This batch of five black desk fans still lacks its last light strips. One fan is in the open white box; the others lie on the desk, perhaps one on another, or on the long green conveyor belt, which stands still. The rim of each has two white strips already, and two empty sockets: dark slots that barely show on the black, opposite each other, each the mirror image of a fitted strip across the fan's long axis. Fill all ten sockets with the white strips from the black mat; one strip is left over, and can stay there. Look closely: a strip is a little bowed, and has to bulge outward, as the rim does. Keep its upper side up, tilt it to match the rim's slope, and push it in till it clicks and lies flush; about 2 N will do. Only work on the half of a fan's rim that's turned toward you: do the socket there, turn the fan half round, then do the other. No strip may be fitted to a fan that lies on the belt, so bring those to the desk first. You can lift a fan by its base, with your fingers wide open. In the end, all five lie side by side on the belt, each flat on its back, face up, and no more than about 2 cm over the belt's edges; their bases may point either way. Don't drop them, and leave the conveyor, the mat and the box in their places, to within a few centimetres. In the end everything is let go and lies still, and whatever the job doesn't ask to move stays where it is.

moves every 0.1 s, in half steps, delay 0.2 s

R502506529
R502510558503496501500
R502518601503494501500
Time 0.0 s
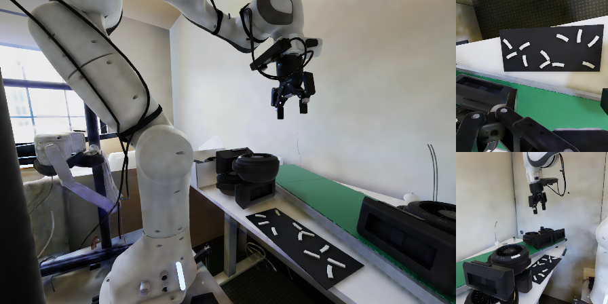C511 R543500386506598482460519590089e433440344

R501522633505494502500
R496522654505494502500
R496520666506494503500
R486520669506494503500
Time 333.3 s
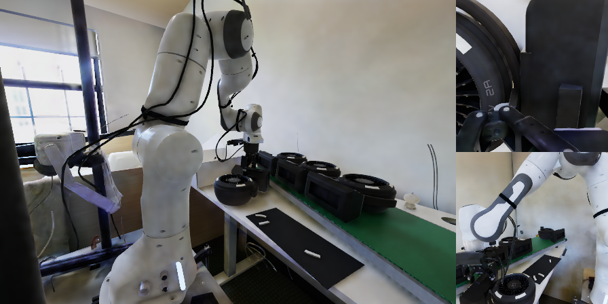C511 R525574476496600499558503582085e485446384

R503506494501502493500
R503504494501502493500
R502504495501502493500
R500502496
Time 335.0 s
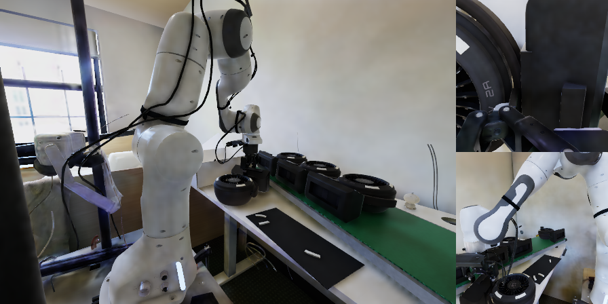C511 R526574476500600500558500581082e485446384

R500500500500500500486
R500500500500500500486
R500500500500500500486
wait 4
R501486502
R502474504
R503452505501500497490
R503428505
R502402504
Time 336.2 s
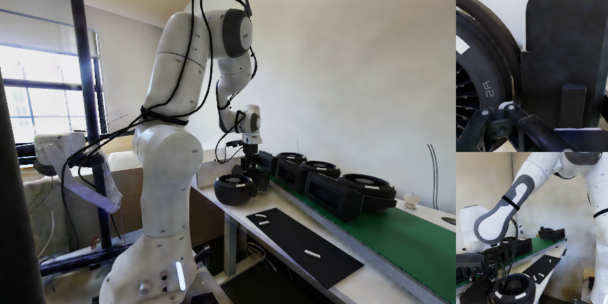C511 R526574476501600500558500581078e484445383

R499382503
R500370491501490502490
R501362481502480504490
R509368450500462504490
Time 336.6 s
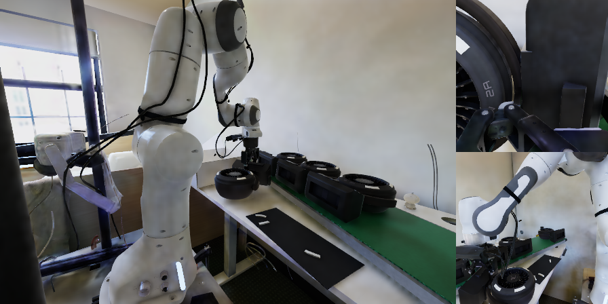C511 R527562475503600499559499581078e478442379

R517374425500446504490
R524382392499428503490
R527390368499416503490
R529392346498408501490
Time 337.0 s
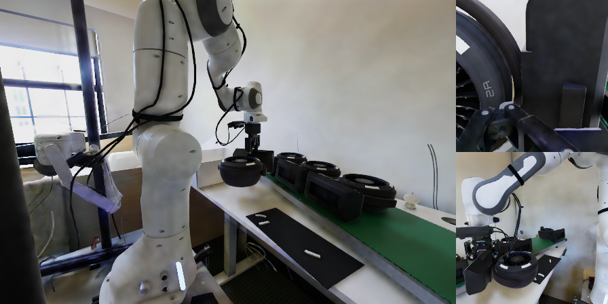C511 R529546467503600499539500592078e468438370

R527392338500404500490
R528396336501404502490
R530400336503406501490
R539414339503406501490
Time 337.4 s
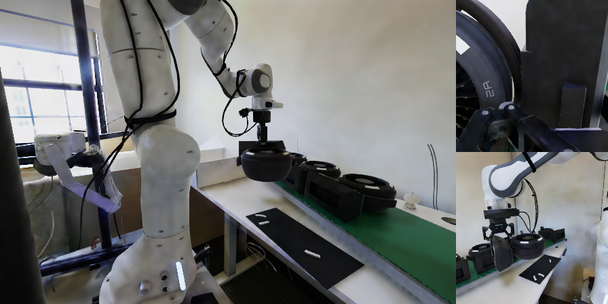C511 R536532443504600498494502600078e456436359

R544428340503406501490
R556448341502406499490
R566462340499408498490
R580472339498410496490
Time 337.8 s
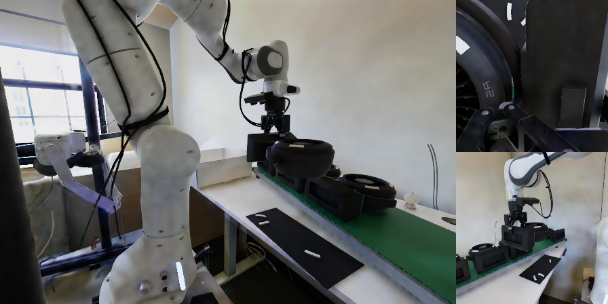C511 R543522418503600500451501587078e446436348

R587476340498410496490
R598478343497412495490
R605476349497414495490
R615474355497418495490
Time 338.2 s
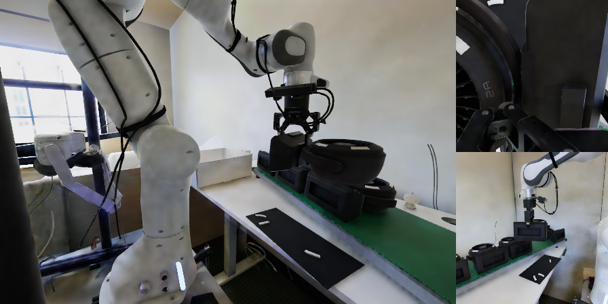C511 R554522393503600501419502558078e445437342

R628470361497420495490
R638470372496426493490
R644472380496430493490
R639472394494438494490
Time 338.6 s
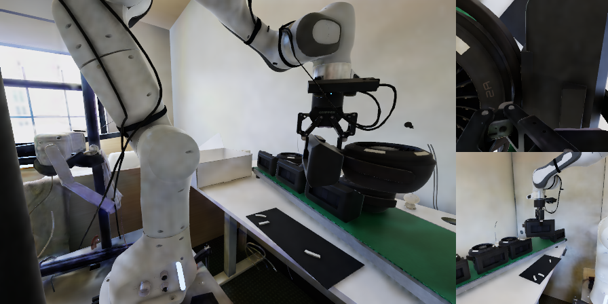C511 R566522370502600502403502523078e450437340

R633472406494444494490
R621472424494450494490
R612472438497456495490
R601476455500464496490
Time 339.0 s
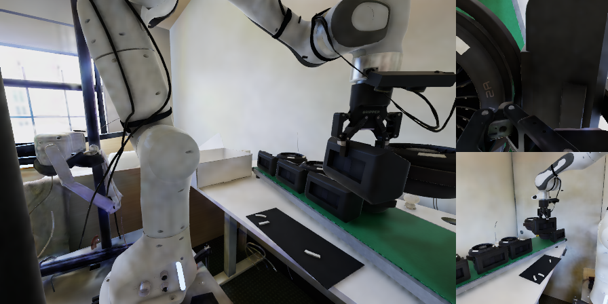C511 R580522353503600501400503496078e460436343

R596480463502468495490
R588496473502474495490
R585510482502478495490
R585530493502484495490
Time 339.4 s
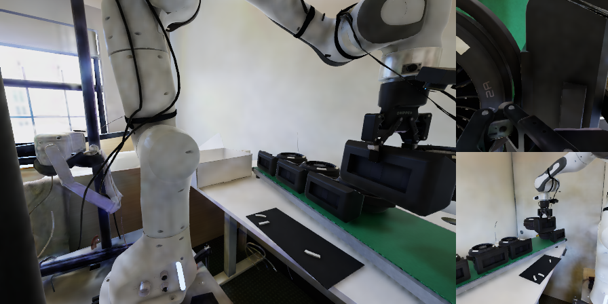C511 R588523346502600501402502481078e469436347

R584546500501490493490
R586558504501492493490
R585564507501494493490
R584566505502494495490
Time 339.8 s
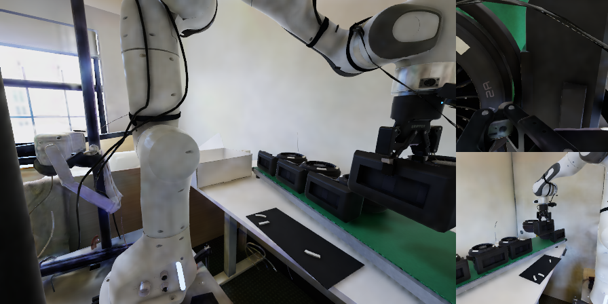C511 R595532346502600501403502477078e477437351

R584566505502494495490
R581560502502494495490
R577556504501496493490
R568544504501496493490
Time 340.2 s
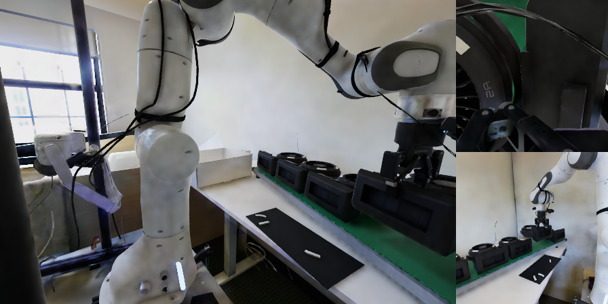C511 R600546347501600501403501476078e487440357

R561534504501494493490
R551522502503494494490
R546516501503494494490
R541508501503494494490
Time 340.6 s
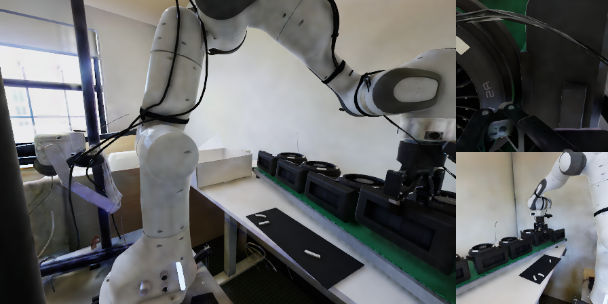C511 R604555348500600500403500477078e494443360

R539504502503494494490
R538502503503496494490
R536502504503496494490
R531502504503496496490
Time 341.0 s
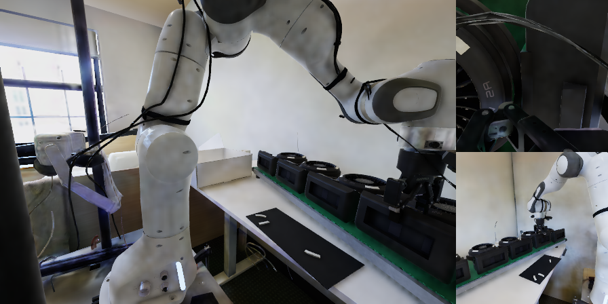C511 R604559348499600499403499476078e496445362

R529504503503496496490
R524504503503496496490
R520508503503496496490
R520508503503496496490
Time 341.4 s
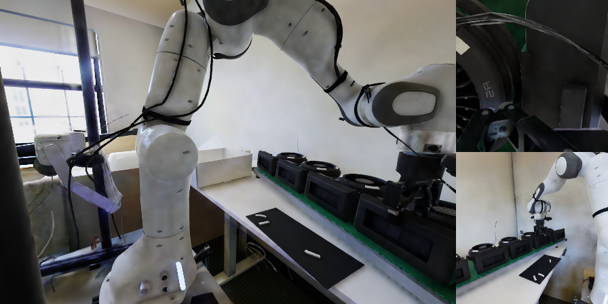C511 R604560348499600499403498476078e497445362

R520508503503496496490
R520508503503496496490
R520508503503496496490
R517508502503496496490
R514504501
R510502502
R507500501
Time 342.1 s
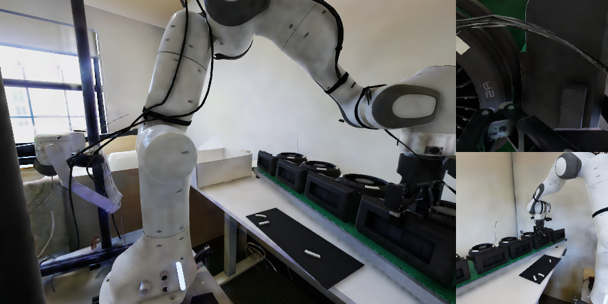C511 R605561348501600500403501475078e497446362

R507500501
R507500501
R504500500
hold
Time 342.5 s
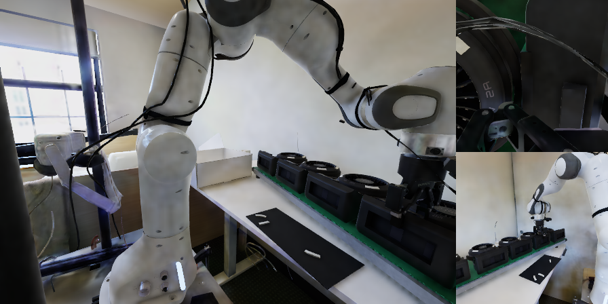C511 R606561348501600500403501474078e498446362

hold
hold
hold
R497500499500500500514
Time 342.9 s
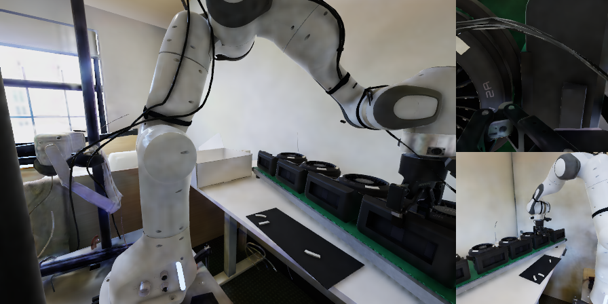C511 R606561348501600500403501474078e498446362

R495500498500500500507
R495488498500500500507
R492476498
R493450495
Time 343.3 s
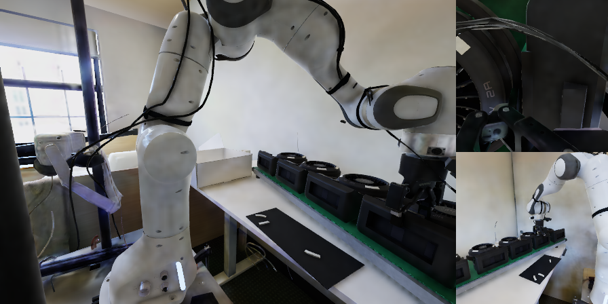C511 R607561348501600500403501474085e498446362

R489428492
R496408471
R501394452
R512408412
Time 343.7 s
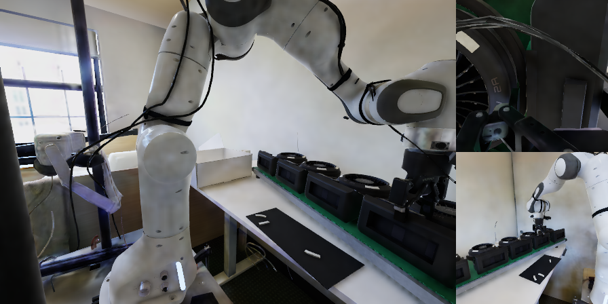C511 R609555348502600501403502474085e498446361

R518430381
R524460354497498506500
R531482341497498506500
R530500336497498506500
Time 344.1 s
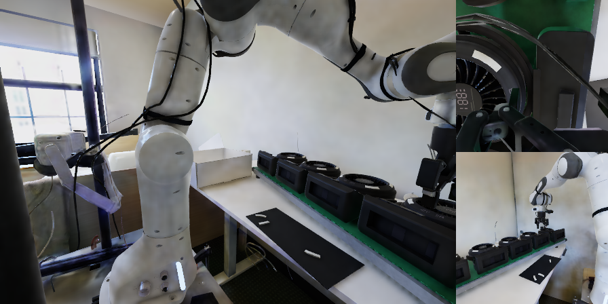C511 R613542334503600501404504474085e499446357

R530506336497498506500
R523508343497498506500
R516506348497498506500
R509512373498498505500
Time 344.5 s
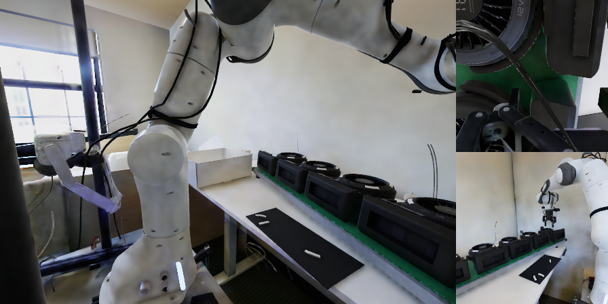C511 R618542308503600501404503473085e506451351

R506520397
R503528437
R500532466
R499520489
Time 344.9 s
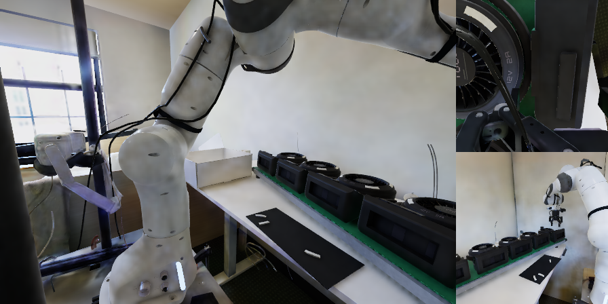C511 R619546289502600500404502472085e513457346

R499506498
R498496501
R497490499
R495490498
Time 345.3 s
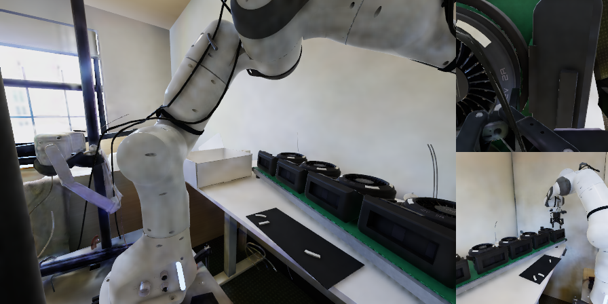C511 R620550288501600500404501471085e516459345

R492492498
R492492498
R491494500
R491494500
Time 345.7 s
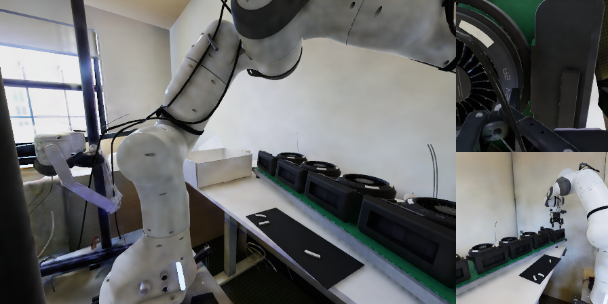C511 R620549288501600500404501472085e516459345

R492494502
R494494501
R494494501
R496496500
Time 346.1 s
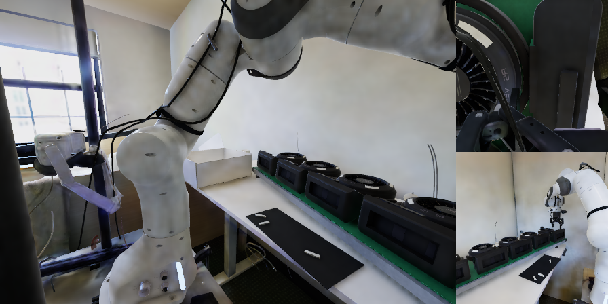C511 R619549288501600500404501472085e516459344

R496498500
R496500497
R496502497
R497502499
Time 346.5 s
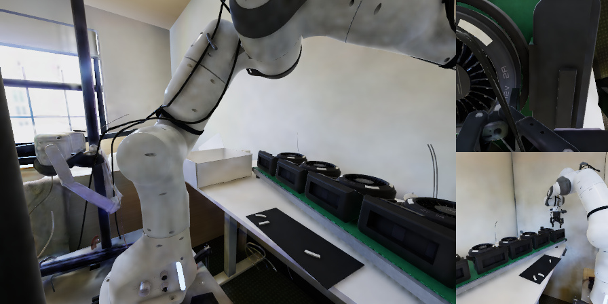C511 R619548288501600501404501472085e515459344

hold
hold
hold
hold
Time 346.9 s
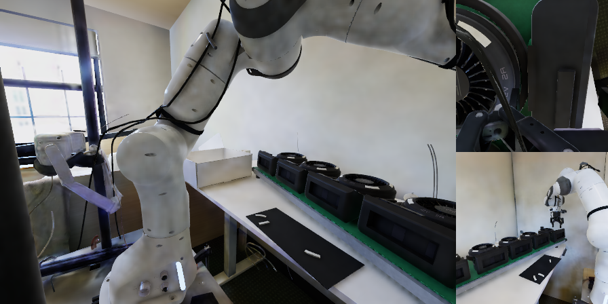C511 R619548288500600500404500472085e515459344

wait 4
R496514502
R495526503
R496538502
R500546500
R504544498
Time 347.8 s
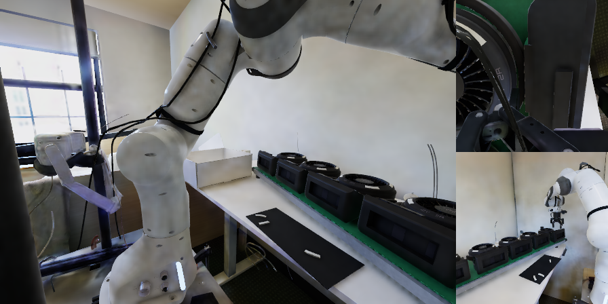C511 R617551288499600501404499473085e515459345

R507542496
R511536494
R513532495
R513526495
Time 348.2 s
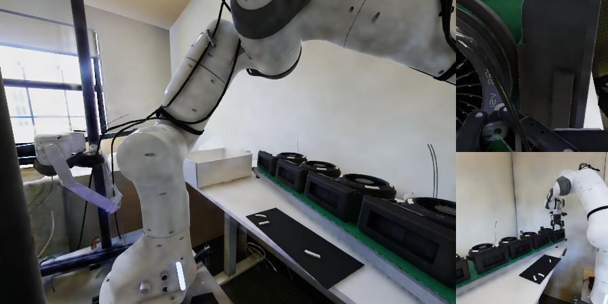C511 R616556289499600501404499473085e516459345

R515524494
R514520492
R514520492
R514516492
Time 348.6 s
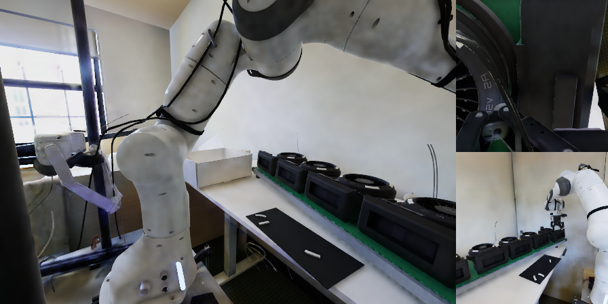C511 R616559289498600500404499473085e516460345

R514514492
R514510492
R515510494
R513508495
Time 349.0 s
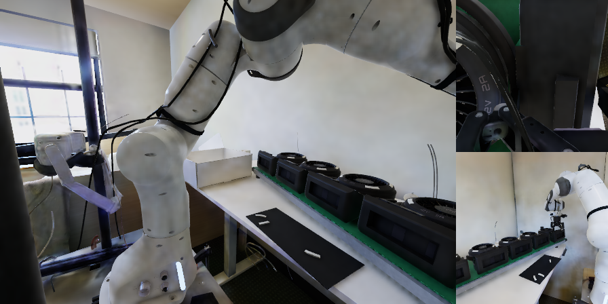C511 R616559289499600500404499473085e517460345

R510506497
R508504498
R506500499
R504498500
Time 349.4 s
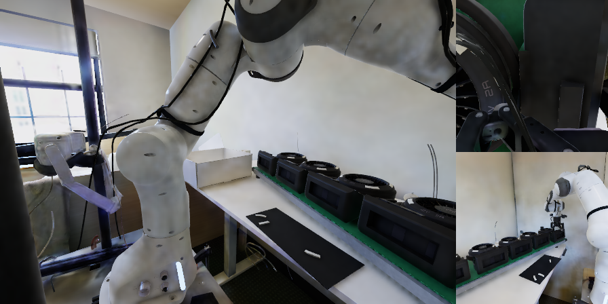C511 R617561288500600499404500473085e517460345

R504496500
R504496500
R503496501
R502498499
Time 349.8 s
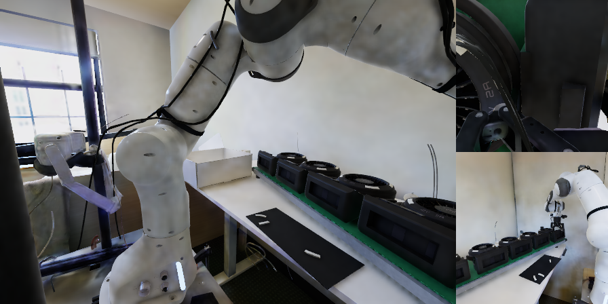C511 R618561288501600500404501472085e517460344

hold
hold
hold
R500500500501500502479
R500500500501500502479
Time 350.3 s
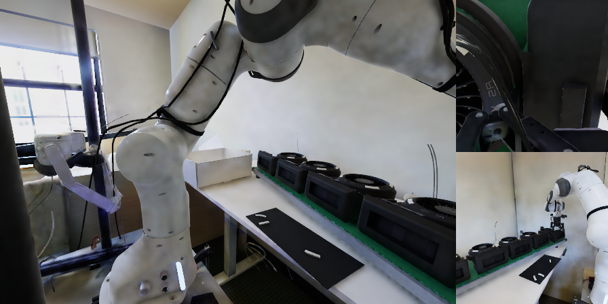C511 R618560288501600500404501472085e517460344

R498500501501500502483
R497498504501500502487
R497498504500500500487
R497498504500500500487
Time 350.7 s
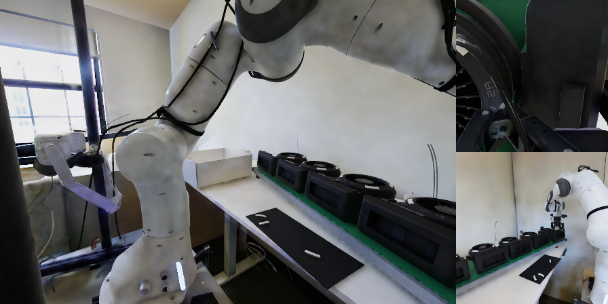C511 R618560288501600500404501472078e517460344

R497498504
R497498504
R497498504
R497498504
R501480502
R503464501501500497490
R502438499502500495490
R501414497501500493490
R488388495501500493490
R475370491
R458352486
R449342484
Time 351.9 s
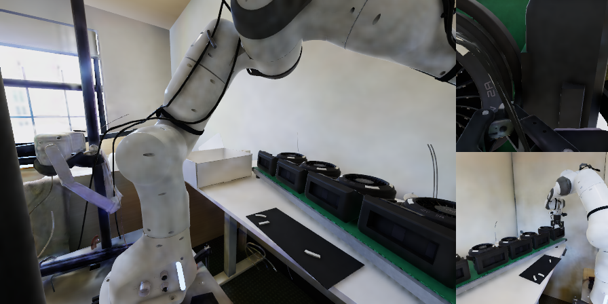C511 R618552288503600501404503472078e514457344

R442340485
R438344490
R433368506496500497490
R430392522496498497490
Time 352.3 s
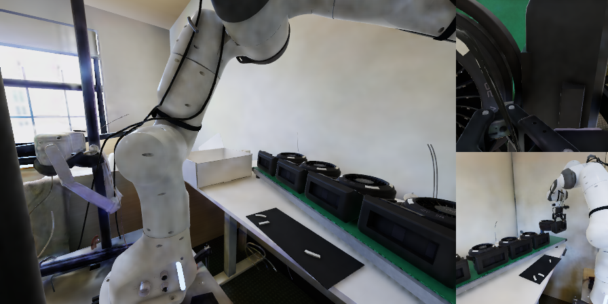C511 R612532286503600502404504471078e505451343

R417426553496494497490
R406456582499490498490
R389476614499486498490
R378484633501482497490
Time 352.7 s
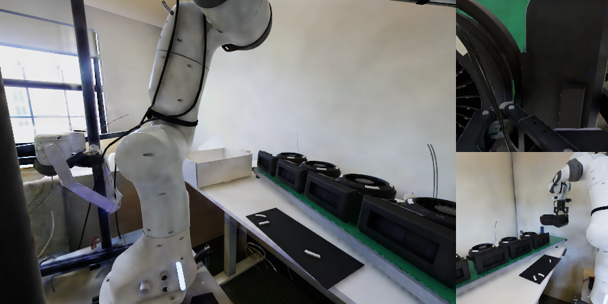C511 R603520290503600501406503466078e494444344

R370486647499480494490
R364488652500478491490
R361488656499478489490
R359490657499476489490
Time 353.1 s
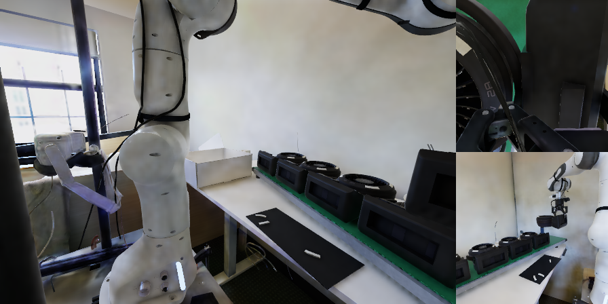C511 R588519309500600501410501456078e475438346

R361492656499476489490
R365492654501476488490
R371494653501476488490
R374494651499476489490
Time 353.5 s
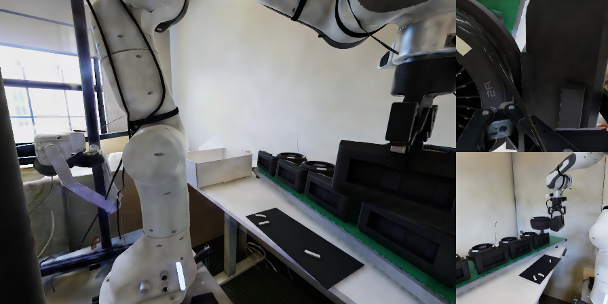C511 R570519333500600502418501443078e452436346

R377494652499476489490
R379494651500476491490
R382492652500474491490
R386492656502474492490
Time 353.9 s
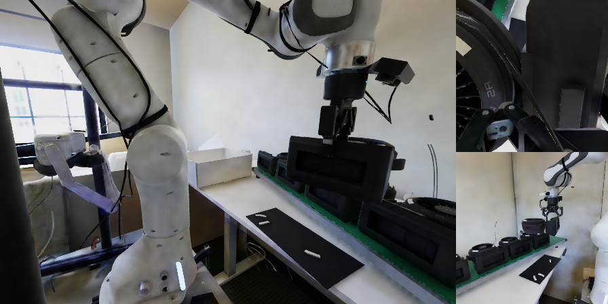C511 R553519357501600501427502432078e434440343

R391490660505474493490
R394490663506474494490
R404500660507476496490
R411512656505476497490
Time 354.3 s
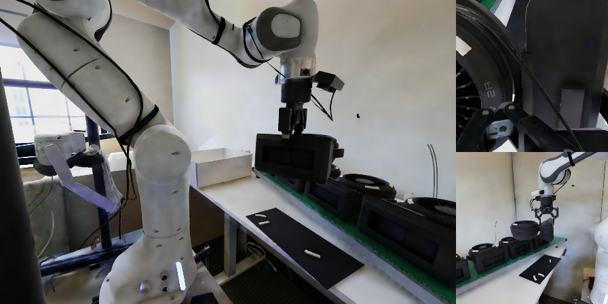C511 R537519382503600500440502420078e425444339

R423540648505478497490
R433562642505478497490
R446590633505480497490
R454608627506482499490
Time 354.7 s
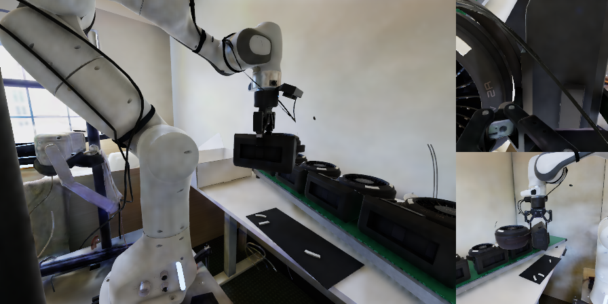C511 R524524405503600501452502412078e426444336

R462612616504486500490
R467610608504488500490
R473594598504490500490
R479582593504492500490
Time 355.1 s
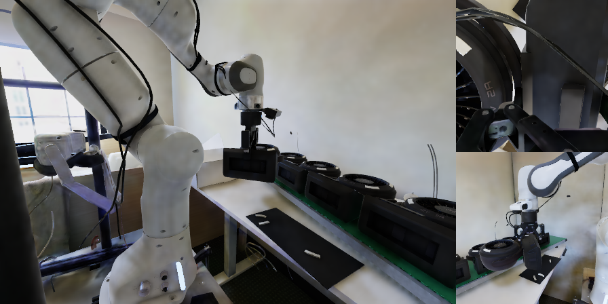C511 R516542422503600501463502407078e434440340

R483566584504494500490
R487558577504494500490
R489546574506496499490
R491540573506496499490
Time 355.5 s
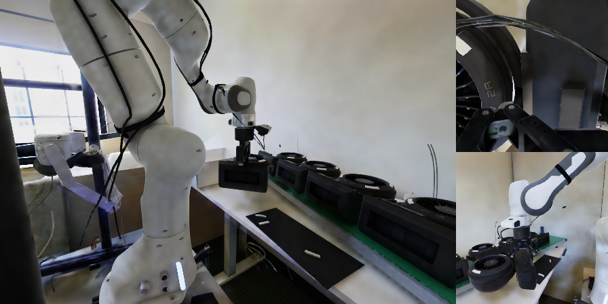C511 R513555432502600501470501405078e445437349

R494536565
R495534555504498498490
R499530541
R504528532
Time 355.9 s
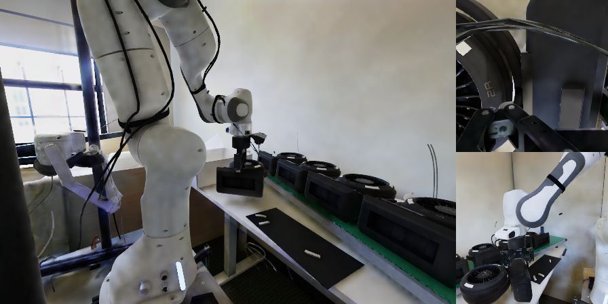C511 R510563439501600501473502404078e452435356

R505522522
R507518517
R507512512
R506508508502502495490
